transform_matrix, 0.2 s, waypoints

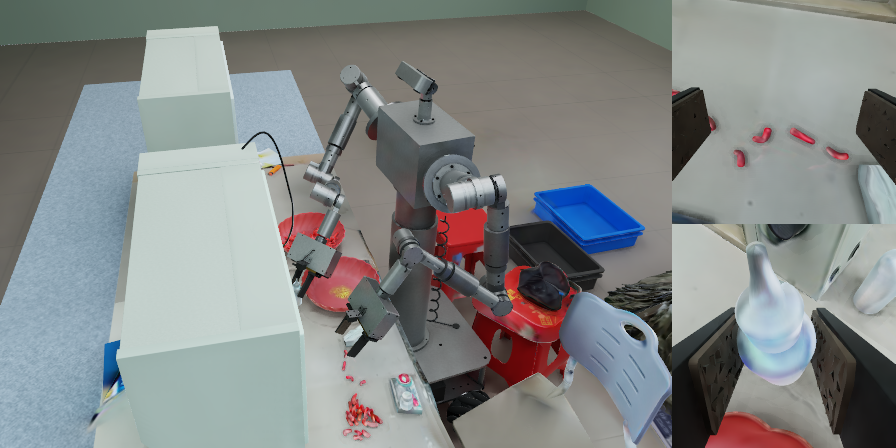R 424 162 88, 59 36 -72, 52 -86 0, 30. L 369 440 124, 57 -1 -82, 0 -100 1, 78. Camera 780 1471 1255, -28 -77 -56, -94 35 0
right matrix: 0.616 0.518 0.593 0.424 0.371 -0.855 0.362 0.162 0.695 -0.003 -0.719 0.088; gripper: 0.030
left matrix: 0.820 0.000 0.572 0.369 0.004 -1.000 -0.006 0.440 0.572 0.008 -0.820 0.124; gripper: 0.078

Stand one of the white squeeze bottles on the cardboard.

right matrix: 0.620 0.509 0.596 0.405 0.360 -0.860 0.361 0.147 0.697 -0.010 -0.717 0.118; gripper: 0.000
left matrix: 0.820 0.000 0.572 0.369 0.004 -1.000 -0.006 0.440 0.572 0.007 -0.820 0.124
